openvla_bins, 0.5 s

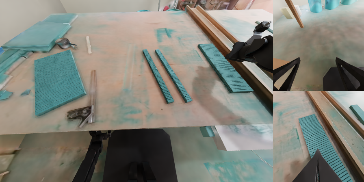R 490 -186 429, 27 -24 93, 93 31 -19, 0. L -270 283 660, -8 -47 88, 99 7 13, 100. Base. Camera 362, 0 -50 -87

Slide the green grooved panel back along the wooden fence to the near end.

127 96 147 131 131 134 0 128 128 128 128 128 128 253 128 128 128
